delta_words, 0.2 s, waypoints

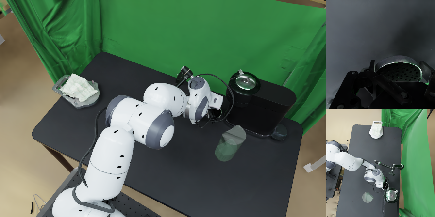R 246 1155 703, 32 94 12, -35 0 94, 81. Camera 1203, 0 84 54, 100 0 0

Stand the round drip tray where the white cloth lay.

R right 1 away 1 tipaway 0 close 40
